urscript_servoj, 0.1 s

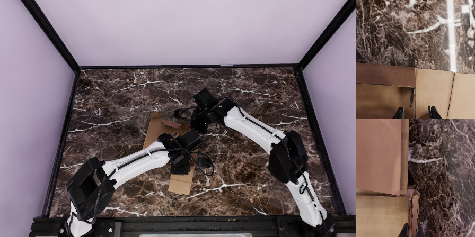R joints 44 142 121 -46 -16 -34, 405 6 41, 10 46 -88, 97 -23 -1, 8. L joints -55 120 88 -49 10 40, 226 34 51, -5 -23 -97, -99 10 3, 23. Camera 40 58 908, 42 0 -91, -1 -100 -1
servoj([0.7702, 2.4838, 2.1095, -0.7994, -0.2849, -0.5856]) # right
rq_move(233) # right
servoj([-0.9534, 2.0868, 1.5397, -0.8628, 0.1665, 0.6996]) # left
rq_move(191) # left

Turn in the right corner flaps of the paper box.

servoj([0.7733, 2.4866, 2.1097, -0.8200, -0.2680, -0.5843]) # right
rq_move(241) # right
servoj([-0.9622, 2.0306, 1.5746, -0.9285, 0.1612, 0.6913]) # left
rq_move(188) # left
